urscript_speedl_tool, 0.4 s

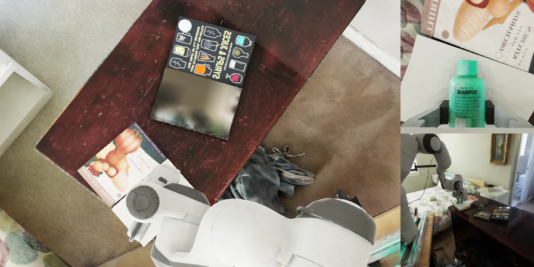R -113 1288 -9, 1 100 -1, 48 0 87, 39. Camera 1340, 0 99 13, 100 0 0

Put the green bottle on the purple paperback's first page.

speedl(in_tool([0.000, -0.003, 0.022, 0.00, 0.01, 0.00]), a=5)
rq_move(65)
